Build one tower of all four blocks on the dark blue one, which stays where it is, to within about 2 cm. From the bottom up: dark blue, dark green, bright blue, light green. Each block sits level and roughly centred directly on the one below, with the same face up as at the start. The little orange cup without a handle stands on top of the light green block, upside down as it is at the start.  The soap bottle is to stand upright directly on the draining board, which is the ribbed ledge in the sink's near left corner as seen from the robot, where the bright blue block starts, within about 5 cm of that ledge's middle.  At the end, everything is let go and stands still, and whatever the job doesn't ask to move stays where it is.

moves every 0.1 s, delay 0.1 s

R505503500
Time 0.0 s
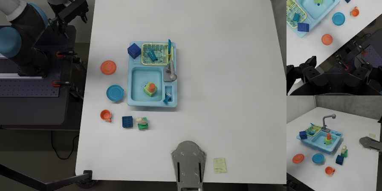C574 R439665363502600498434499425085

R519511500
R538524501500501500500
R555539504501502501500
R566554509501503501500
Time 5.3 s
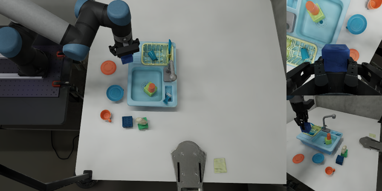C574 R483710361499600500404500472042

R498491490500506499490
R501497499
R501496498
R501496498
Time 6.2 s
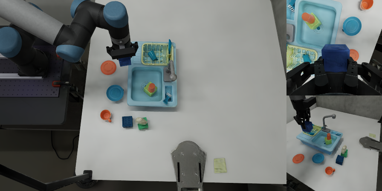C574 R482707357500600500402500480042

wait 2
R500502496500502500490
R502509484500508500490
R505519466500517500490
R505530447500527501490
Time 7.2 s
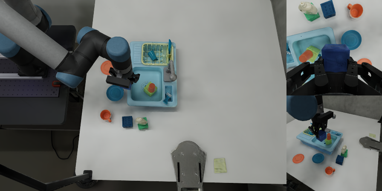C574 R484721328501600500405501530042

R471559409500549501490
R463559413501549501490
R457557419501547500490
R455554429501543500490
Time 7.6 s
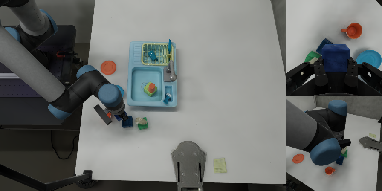C574 R474741294501600499440501580042

R455549441501539501490
R459541455501532501490
R466532468501525501490
R478521482500515500490
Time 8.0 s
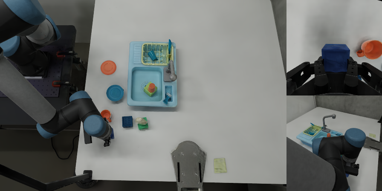C574 R460756272500600500483500599042

R490512494501507500490
R497506501
R499505503
R499504502
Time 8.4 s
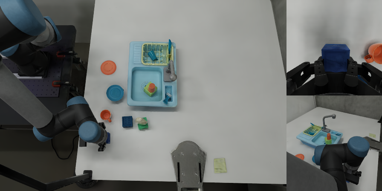C574 R456760269501600500493500600042

R499504502
R499503502
R499502502
hold
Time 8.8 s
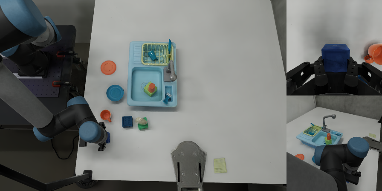C574 R456760269500600500493500600042

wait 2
R500505500
R501510501
R501514501
R501514501
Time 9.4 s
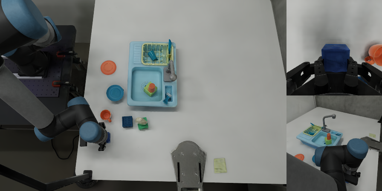C574 R456763269500600500493500600042

R501514501
R502514501
R502511501
R502509501
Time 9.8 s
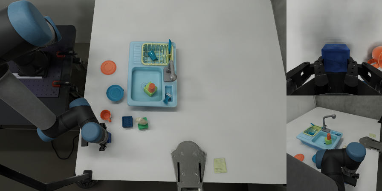C574 R456768269500600501493499600042

R502506500
R502505500
R502502500499499500528
R502500500499499500528
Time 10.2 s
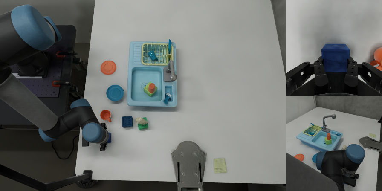C574 R456770270500600501493499600042

R501499500499499500528
R501500501500499500521
R501492501500499500509
R501485500
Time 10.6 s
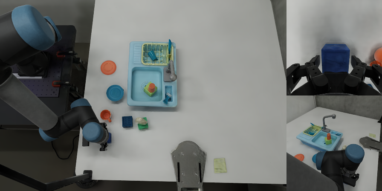C574 R456770270500600500492500600070

R505470501500504500486
R509460503500507500486
R521452508499510500488
R530452512499509500500
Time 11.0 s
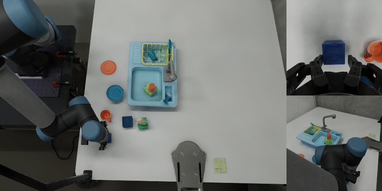C574 R458760271500600501498499600056

R539454515499509500500
R541456516499509499500
R544459518499510499500
R545461519499510499500
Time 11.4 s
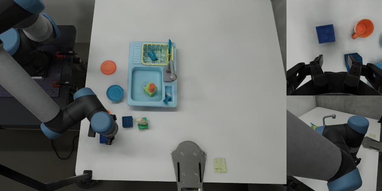C574 R471745277500600500510500599056

R540466517500509500500
R535471514500509500500
R520482508500506500500
R510490503
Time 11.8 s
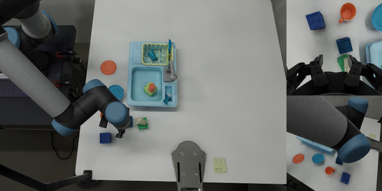C574 R483736282499600501521499598056

R501496500
R501496500
R501496500
R501496500
R501497500
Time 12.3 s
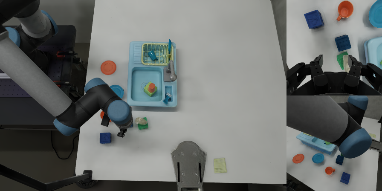C574 R485734283499600501523500597056

R501498500
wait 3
R518503506
R550510521
R562515528
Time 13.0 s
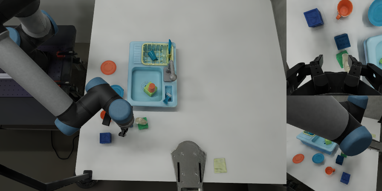C574 R490733285500600500523500597056

R539513520
R511507507
R499504501
R499504500
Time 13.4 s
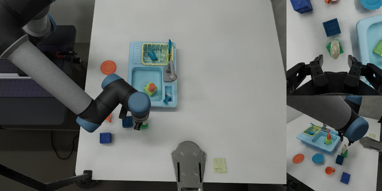C574 R502736291500600500523500597056

R499504500
R499504500
R499503500
R499502500
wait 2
R498506499500499500500
R497511499500498500500
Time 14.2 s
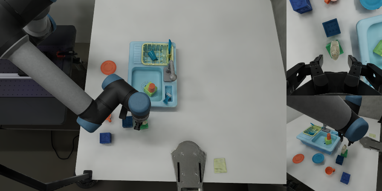C574 R502737291500600500523500597056

R498515499
R499516500
R499516500
R499516500
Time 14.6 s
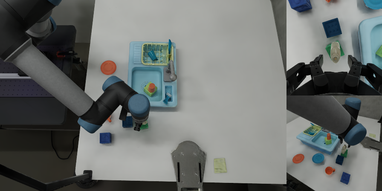C574 R502742291500600500521500598056

R499516500
R499516500
R499516500
R499516500
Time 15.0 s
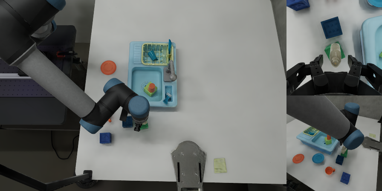C574 R502747291500600500521500598056

R499514500
R499512500
R500508500500499500460
R499506500500499500460
